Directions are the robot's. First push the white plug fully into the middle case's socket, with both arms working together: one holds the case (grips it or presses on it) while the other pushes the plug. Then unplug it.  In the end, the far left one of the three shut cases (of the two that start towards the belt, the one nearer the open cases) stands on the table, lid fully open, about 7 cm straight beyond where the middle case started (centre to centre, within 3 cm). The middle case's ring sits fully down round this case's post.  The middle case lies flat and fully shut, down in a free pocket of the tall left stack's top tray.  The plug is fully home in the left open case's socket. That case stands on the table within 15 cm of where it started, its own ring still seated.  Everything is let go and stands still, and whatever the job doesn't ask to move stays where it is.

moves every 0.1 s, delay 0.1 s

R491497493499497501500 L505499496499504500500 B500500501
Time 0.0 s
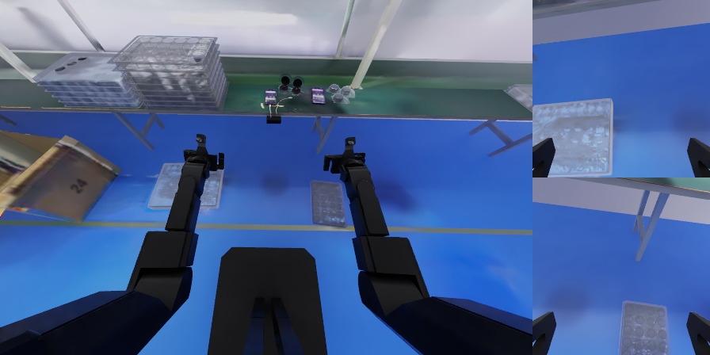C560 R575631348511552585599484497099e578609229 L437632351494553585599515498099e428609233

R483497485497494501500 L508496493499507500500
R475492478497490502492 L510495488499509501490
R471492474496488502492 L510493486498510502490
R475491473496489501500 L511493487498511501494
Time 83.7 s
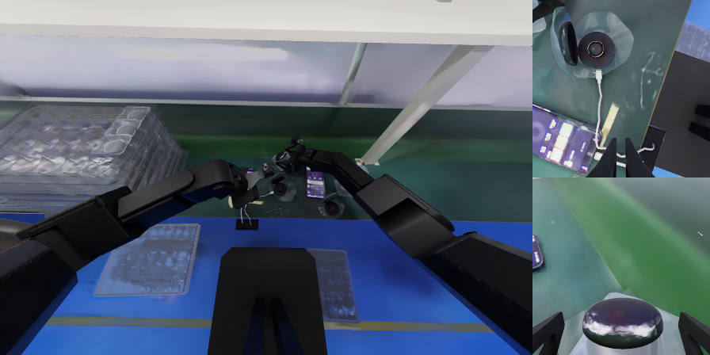C560 R519633355423544546551500586084e595586273 L495612300544589515532501405006e399577268

R500500500500500500485
R500500500500500500485
R500499500500500500485
R499499500500500500485
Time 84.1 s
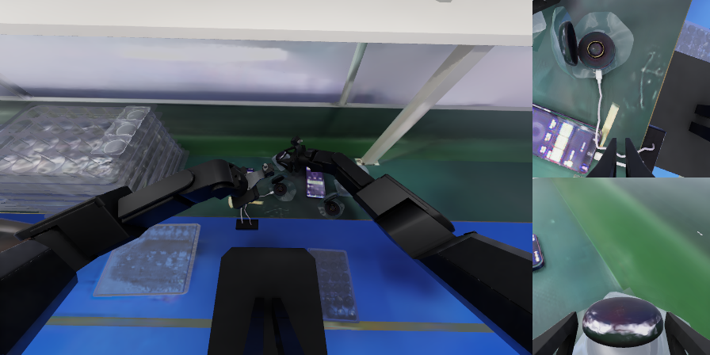C560 R519633355423544546551500586061e595586273 L495612300544589515532501405006e399577268

R500499500500500501485
R500499500500500501488
R500500500500500500492
R500500500500500500492
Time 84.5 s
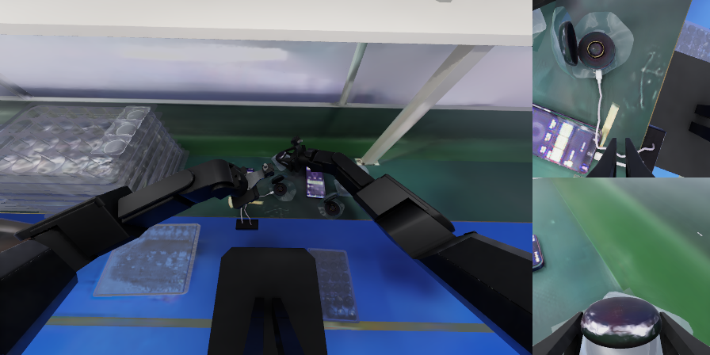C560 R519633355423544546551500586056e595586273 L495612300544589515532501405006e399577268

R499496501498500497492
R498492503497500494490
R495488503495500491490
R493487503494500488490
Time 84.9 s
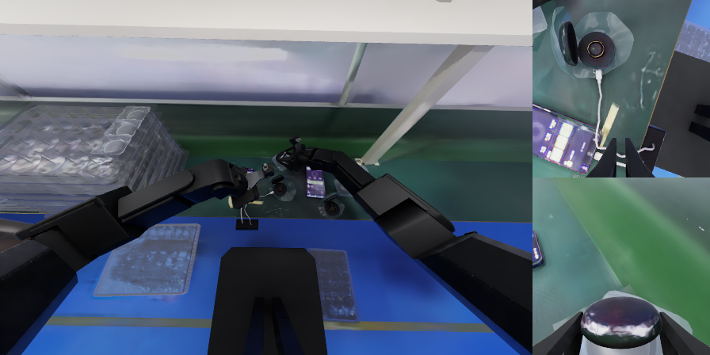C560 R519633355428554544552501585056e595586273 L495612300544589515532501405006e399577268

R490489503494499488490
R487489503494499488490
R487489506494499488490
R485489505494498489490
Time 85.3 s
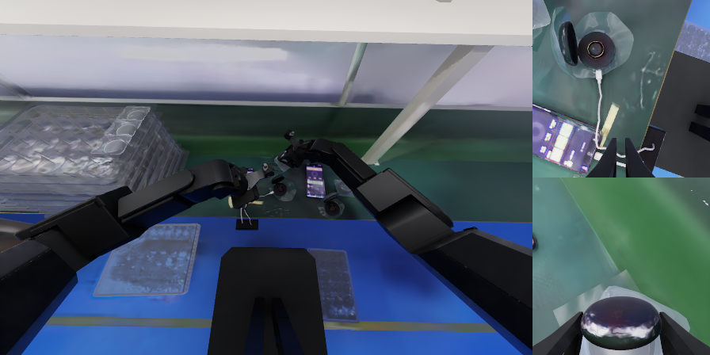C560 R521632355442572537553500585056e593584277 L495612300544589515532501405006e399577268

R484490505493498488490
R483491505493498488490
R482491505494498489490
R483492505493499489490
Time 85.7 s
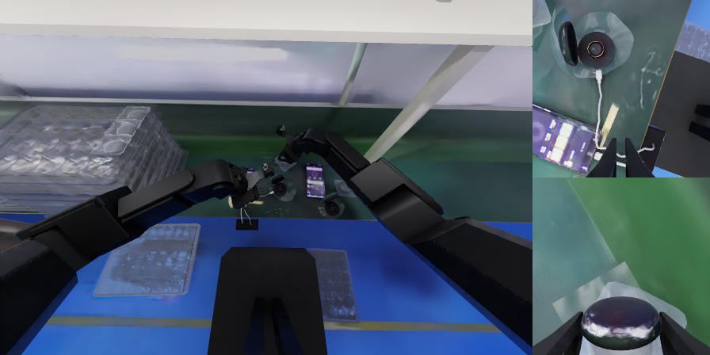C560 R520631356458586527552499585056e588581283 L495612300544589515532501405006e399577268

R483493505493499489490
R482493506493499488490
R483494505493498489490
R483495504494498490490
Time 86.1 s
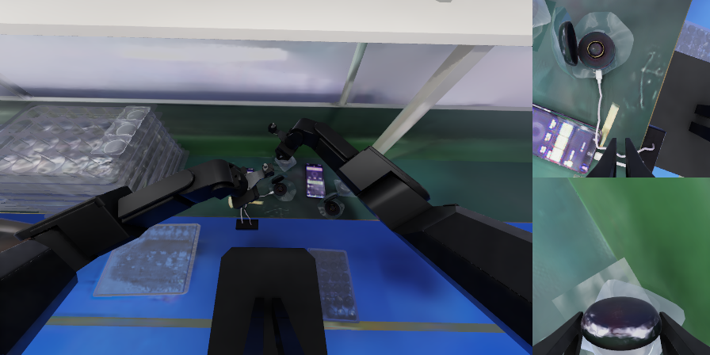C560 R518631357475595516553499585056e581578289 L495612300544589515532501405006e399577268

R486496504495499492490
R487497503496499493490
R489496503497499496490
R488495503499499498490
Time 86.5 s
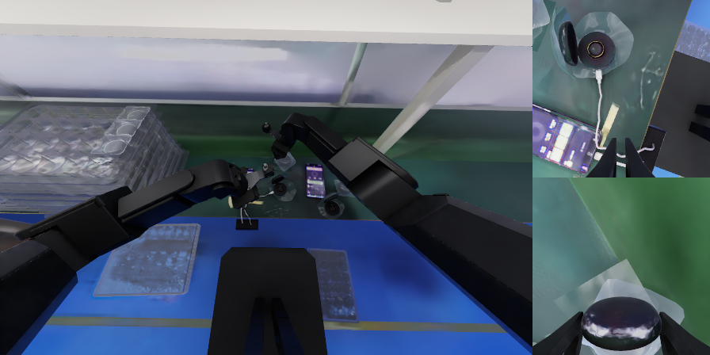C560 R517632358485598510552500585056e576575294 L495612300544589515532501405006e399577268

R490495502
R489495502
R489495502
R489495502
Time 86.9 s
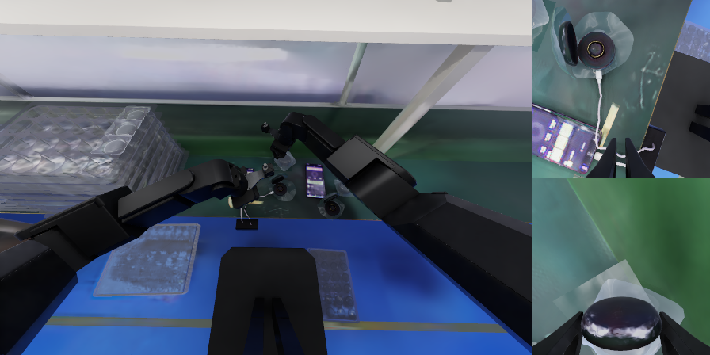C560 R517632358486599509553500585056e575575295 L495612300544589515532501405006e399577268

R491495501
R495496501
R499498501
hold
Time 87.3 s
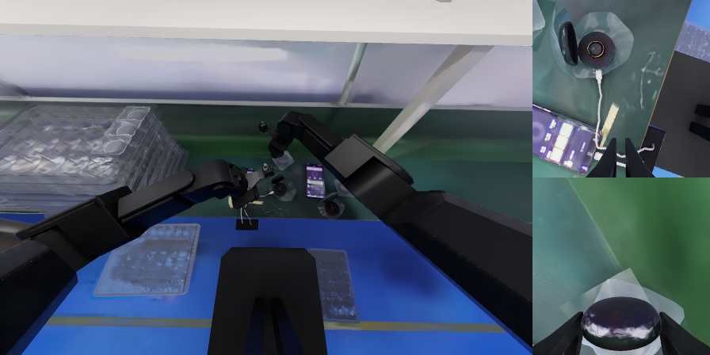C560 R515631358486599509552499586056e573574295 L495612300544589515532501405006e399577268

hold
R499499501500500500525
R499499500500500500525
R500500500500500500518
hold
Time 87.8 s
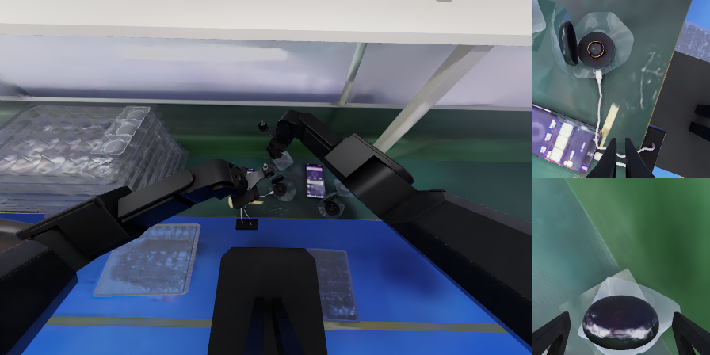C560 R515630359486598510552499585079e573574296 L495612300544589515532501405006e399577268

hold
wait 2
R505498496
R511495493
R520487489
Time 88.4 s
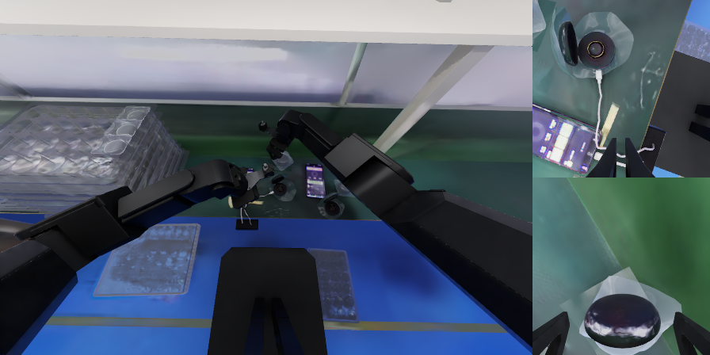C560 R514629357486599509551499586079e576574294 L495612300544589515532501405006e399577268

R532485483501502501500
R537486478503504503492e549507476
R532486475506505505492e551506473
R529484472507504504494
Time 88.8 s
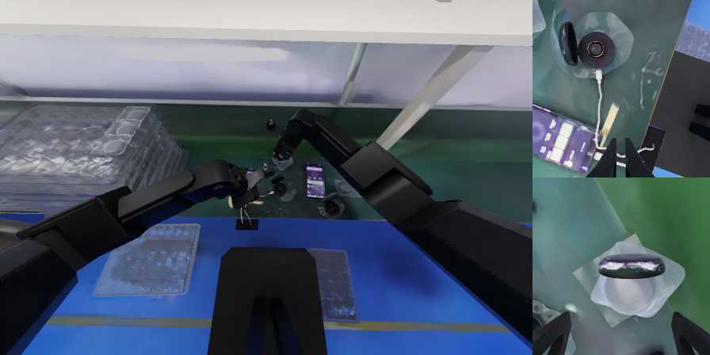C560 R525623350483598513556499583071e587578287 L495612300544589515532501405006e399577268

R522486467506503506491
R521487467506504507492
R526485471506505507495e543497469
R530487472506505505494e545490471
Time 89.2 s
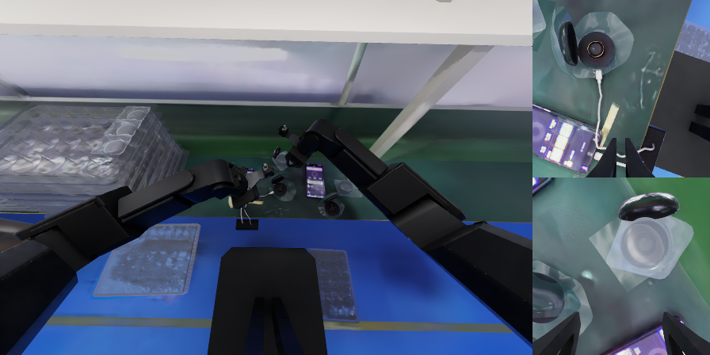C560 R530619338473594520562501579062e601580275 L495612300544589515532501405006e399577268

R534491470506503501494
R527494467504502503500
R526498466503502503500
R531495471504503503500e535486466
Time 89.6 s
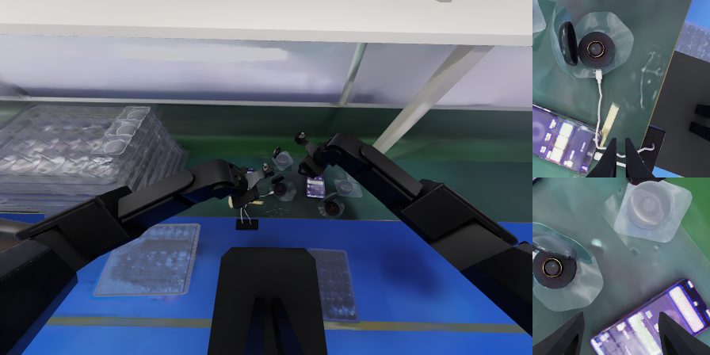C560 R539617327470592526564499577056e614578263 L495612300544589515532501405006e399577268

R533495472504504502500e536482466
R534497469503503501492
R530499467503502502492
R530498468502503502495
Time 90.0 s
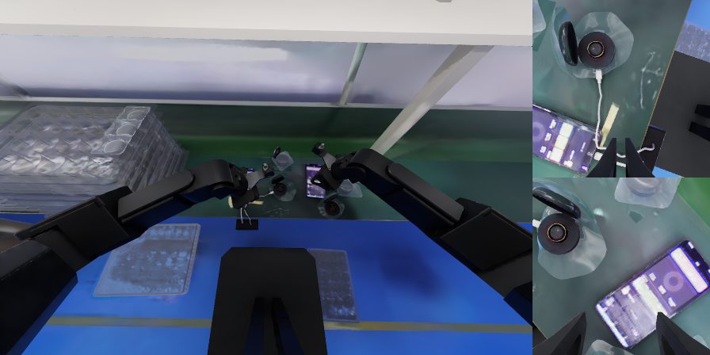C560 R549617316466589532568499574047e625572250 L495612300544589515532501405006e399577268

R532497470502503502495
R531496470503503502495
R532496469503503501500
R530497468503502501500
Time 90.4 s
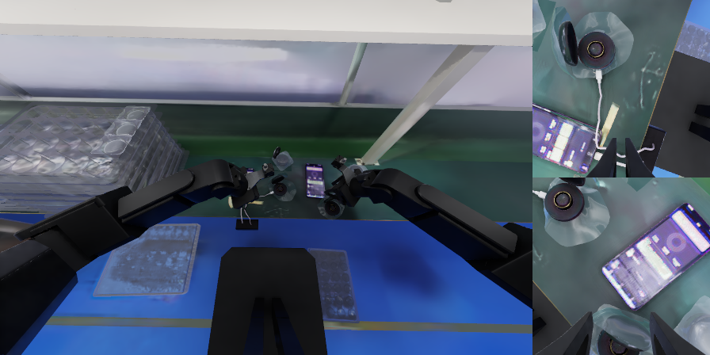C560 R559617305463585537571500570042e635564236 L495612300544589515532501405006e399577268

R530497469503502501500
R530497470502503501500
R525505476501502500494
R519511483501501500494
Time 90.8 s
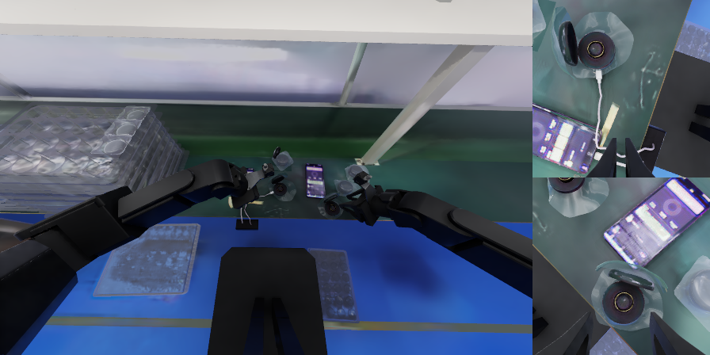C560 R568617293461583541574501568040e641553226 L495612300544589515532501405006e399577268

R512509492
R510512499500501497500e498504494
R506512505501500496500e496510496
R502513505
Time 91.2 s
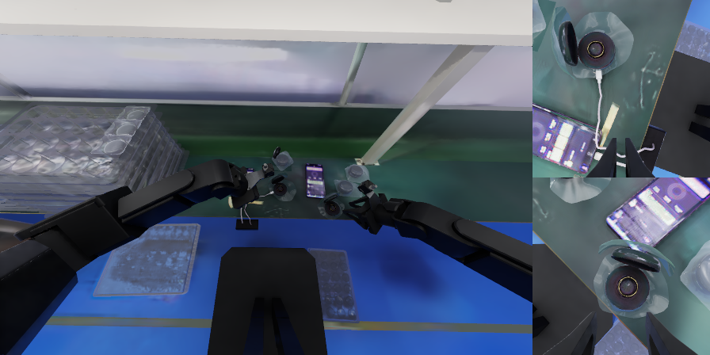C560 R570622292461582542574501567036e641552224 L495612300544589515532501405006e399577268

R498510503
R501508504
R501507504
R500507505
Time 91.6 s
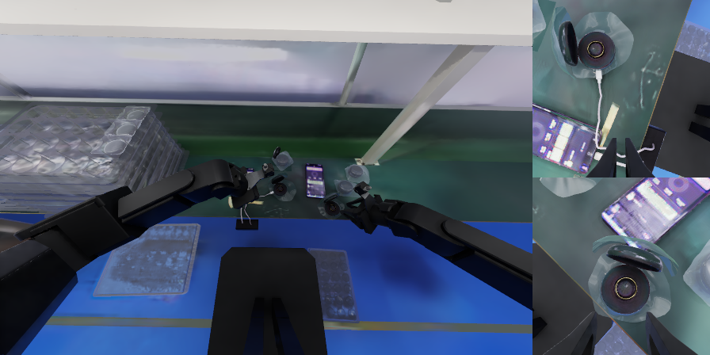C560 R569625293461582542575501566036e640555223 L495612300544589515532501405006e399577268

R500507505
R500504505
R501503504
R501503504
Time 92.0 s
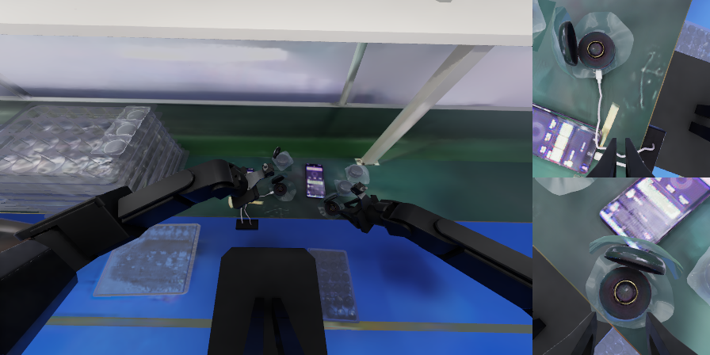C560 R569627293461582542575501566036e639558224 L495612300544589515532501405006e399577268

R501503503
R501501503
R502499503
R502499503
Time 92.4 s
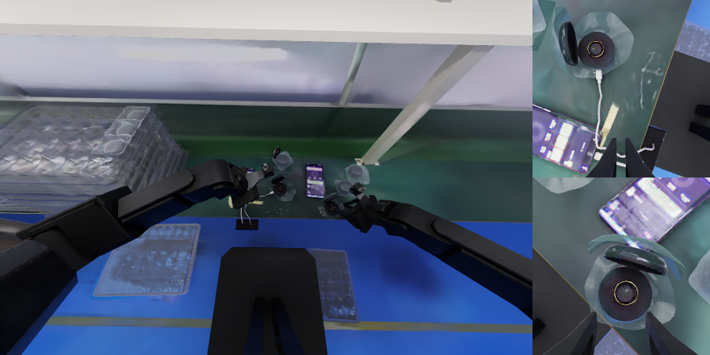C560 R568628293462582542575501566036e639558224 L495612300544589515532501405006e399577268

R502499503
R502499502
hold
hold
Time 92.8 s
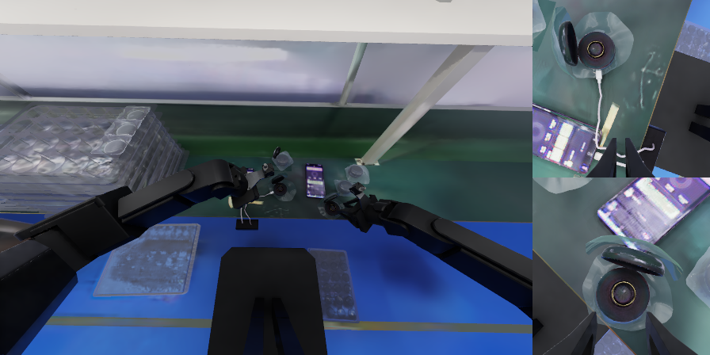C560 R569628294462582542575500567036e638559224 L495612300544589515532501405006e399577268

R499503503
R497506505
R494510506
R493511505
R494511505
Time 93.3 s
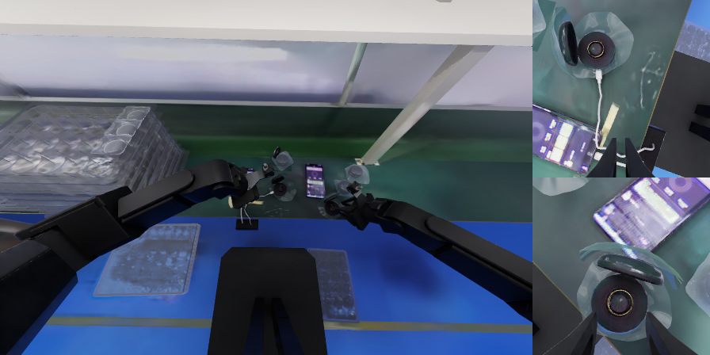C560 R567631296462582543574500567036e637561225 L495612300544589515532501405006e399577268

R496509504
R496508503
R497508502
R496507502
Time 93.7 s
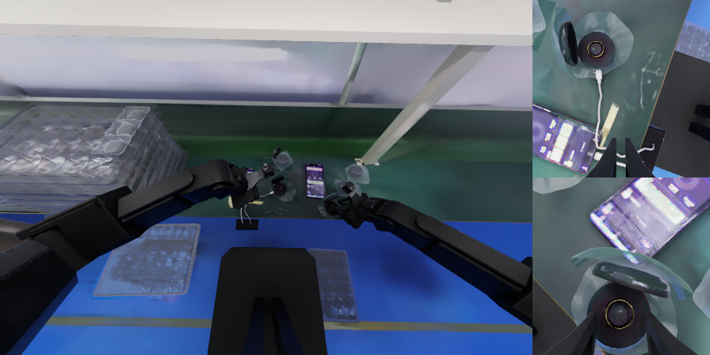C560 R566634298462582543574500567036e635565226 L495612300544589515532501405006e399577268

R497506502
R497505501
R498503501
R498502500
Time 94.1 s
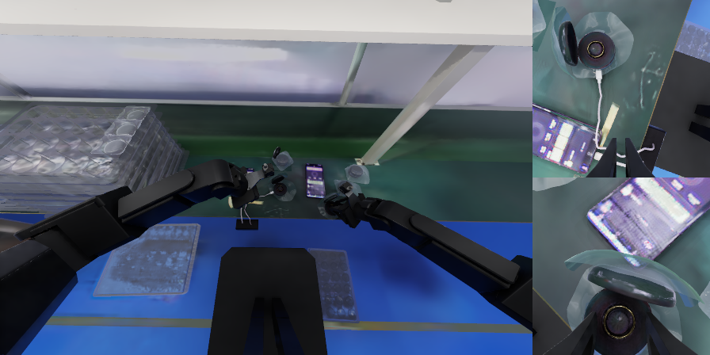C560 R566636299463583542575500567036e634566227 L495612300544589515532501405006e399577268

hold
hold
R498500500
R498500499
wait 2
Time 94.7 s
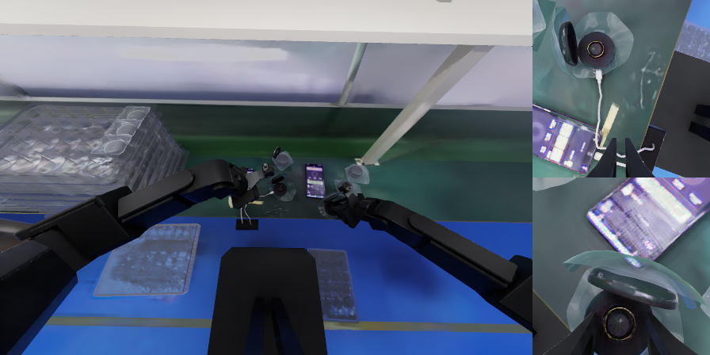C560 R565636299462582542575500567036e634567227 L495612300544589515532501405006e399577268

hold
R499501500
R500502500
R500502500
R501502500
R500501500500500500495
R500501500500499500495
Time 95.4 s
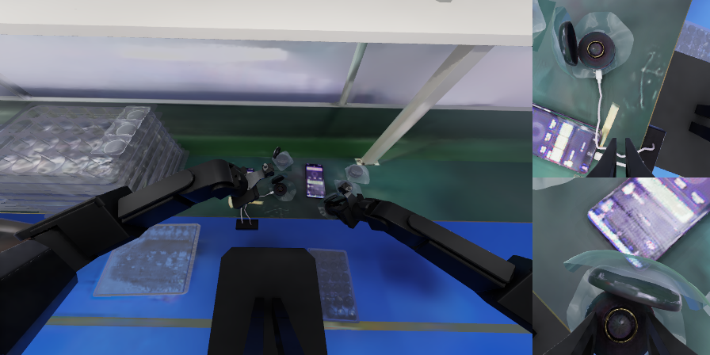C560 R565637298462582542575500567035e634567227 L495612300544589515532501405006e399577268

R500501500500499500492
R502500501500500500492
R502500501501501500492
R502500501500501500492
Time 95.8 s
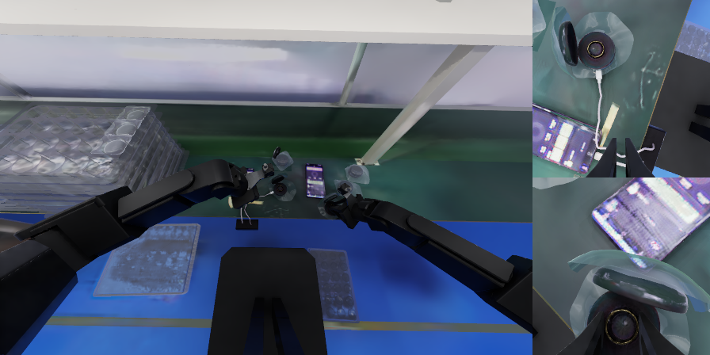C560 R565637298461582543574500567024e634567227 L495612300544589515532501405006e399577268

R501500499500500500492
R500499500500500500492
R501500499500500500495
R500500499500500500506
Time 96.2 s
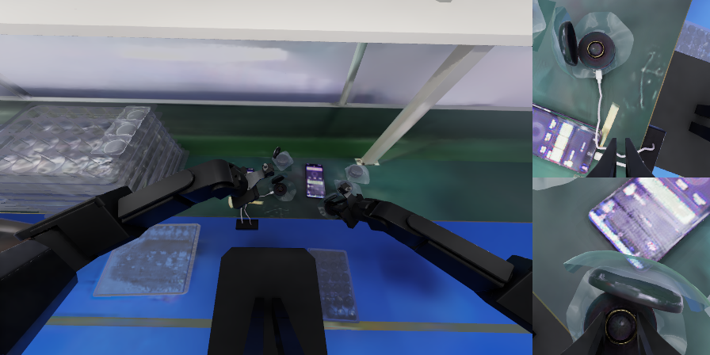C560 R565637299462582543574500567023e634567227 L495612300544589515532501405006e399577268

R502497499
R502492500
R501488499
R501485498
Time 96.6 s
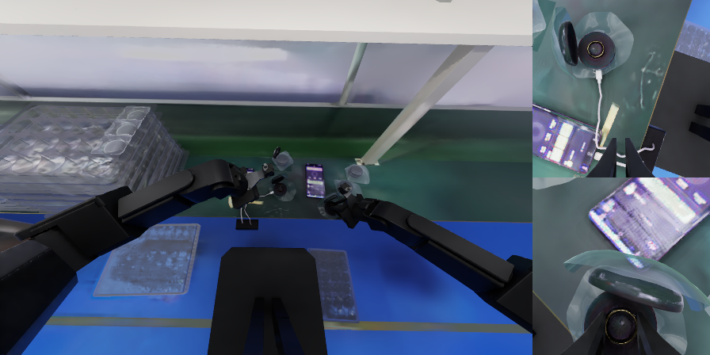C560 R565637298462582542574500567023e634566227 L495612300544589515532501405006e399577268

R502470499
R504460497
R500450500
R495449501501497501500
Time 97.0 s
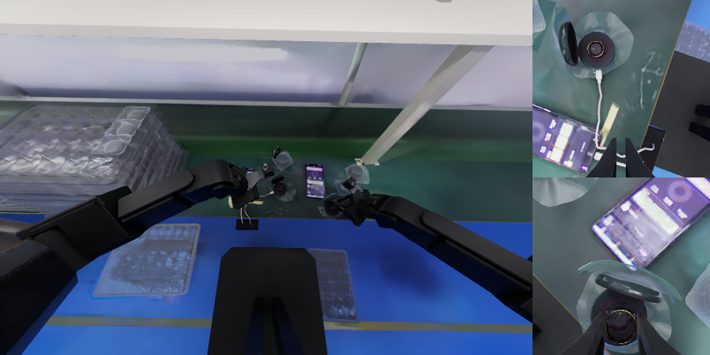C560 R566625298463583541575500566023e636562228 L495612300544589515532501405006e399577268

R484464514502493501500
R479480528503491500500
R476491534503493501500
R473502529500494502500
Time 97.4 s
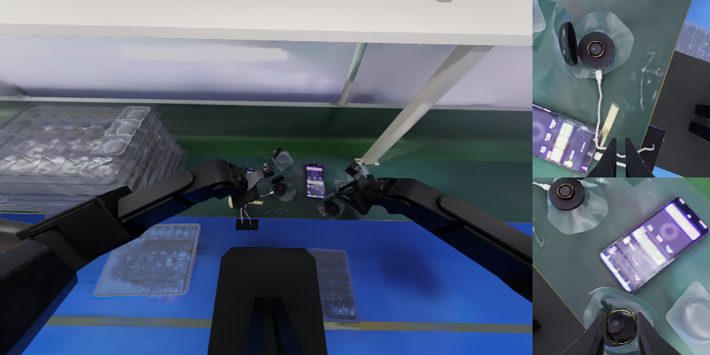C560 R560615306459582540568498573023e636562234 L495612300544589515532501405006e399577268

R476503528499493501500
R477500533500493501500
R486500521500497501500
R485503519499497501500
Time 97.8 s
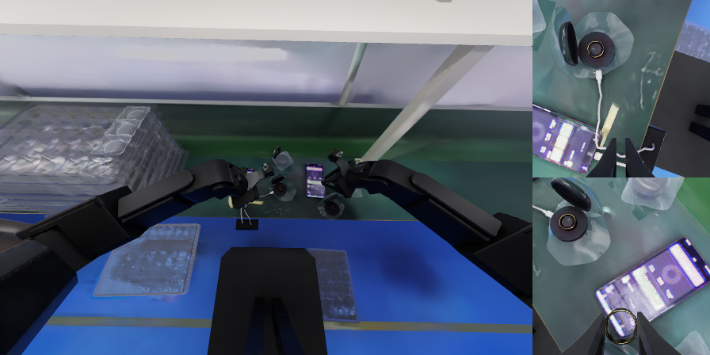C560 R552615317455581537562498579023e629570245 L495612300544589515532501405006e399577268

R482506521499494500500
R475504533500494501500
R484500523501497501500
R487505519499497500500
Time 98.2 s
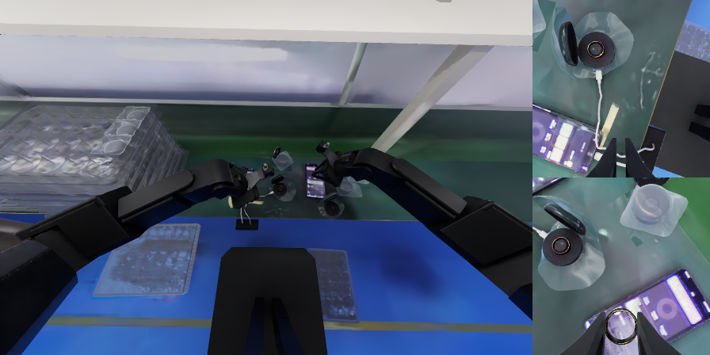C560 R545616326452581534556499583023e623573255 L495612300544589515532501405006e399577268

R484509521499495499500
R477509533500495500500e473509532
R483503523501496501500
R487507521499497500500
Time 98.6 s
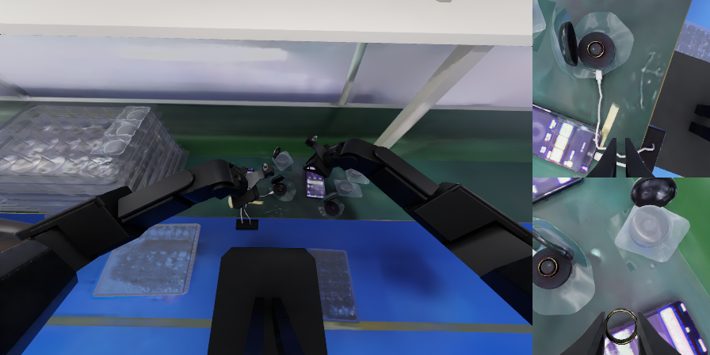C560 R537619334449581529550500587023e616575264 L495612300544589515532501405006e399577268

R487510524500496499500
R480509534501496499500
R482504521500496500500
R485508519499496499500
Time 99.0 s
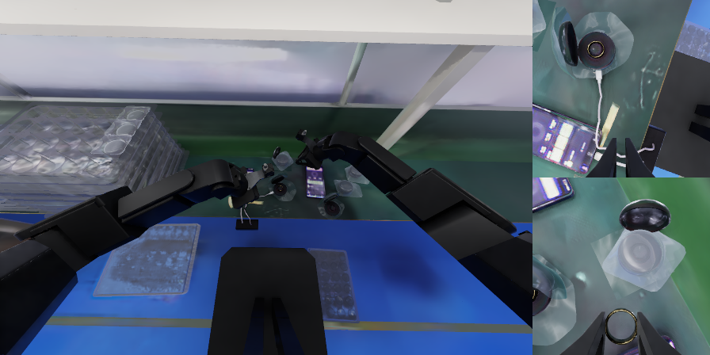C560 R531622343448581526544500590023e609575273 L495612300544589515532501405006e399577268

R486511520499496499500
R484510525500497499500
R484504517501497500500
R490507511
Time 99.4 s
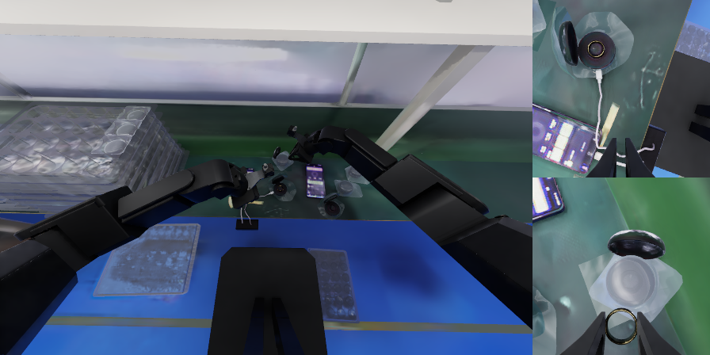C560 R526625351447581523540500592023e601575281 L495612300544589515532501405006e399577268

R493509508
R490508507
R490503506
R492502505
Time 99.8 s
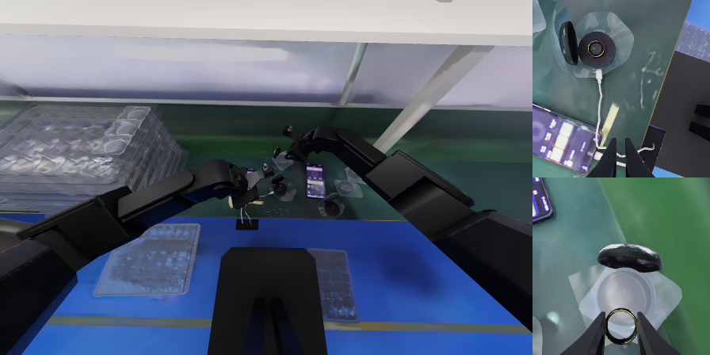C560 R523628353447582523540500592023e598575284 L495612300544589515532501405006e399577268

R494502505
R494503505
R493502504
R493501504
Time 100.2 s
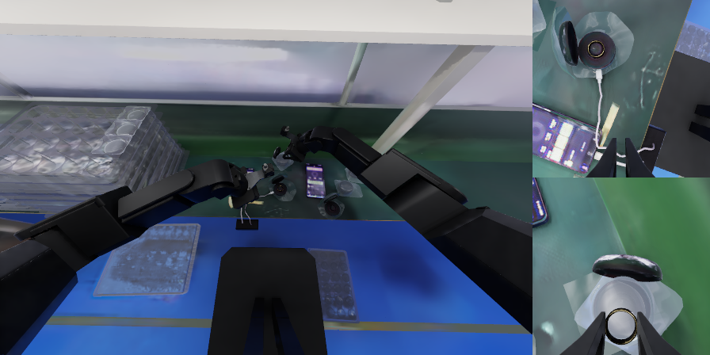C560 R522630354447582523540500592023e596575285 L495612300544589515532501405006e399576268

R494501503
R496500502
R497499501
R498498501
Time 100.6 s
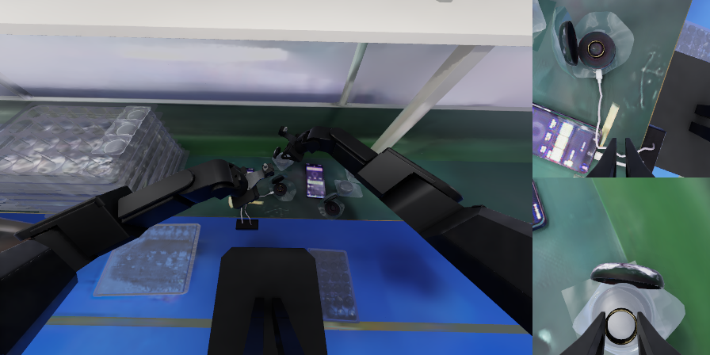C560 R521631354447582523540500592023e594575286 L495612300544589515532501405006e399576268

R498498502
R498498501
R498499501
hold
hold
